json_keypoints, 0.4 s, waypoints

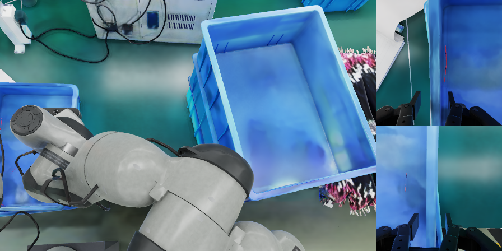R 346 229 166, 0 0 -100, -2 -100 0, 44. L 421 497 164, 0 1 -100, -2 -100 -1, 44. Camera 142 -46 1167, 28 -10 -96, -4 -100 9
{"right": {"points": [345.4, 228.9, 286.0, 346.4, 261.0, 166.0, 345.1, 197.0, 165.9]}, "left": {"points": [421.5, 495.8, 283.8, 420.8, 465.3, 163.5, 422.1, 529.3, 164.2]}}

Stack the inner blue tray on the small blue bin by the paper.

{"right": {"points": [344.4, 227.7, 369.3, 345.5, 259.1, 249.1, 344.5, 195.1, 249.4]}, "left": {"points": [420.7, 495.5, 367.2, 421.4, 463.6, 247.2, 421.8, 527.5, 247.2]}}
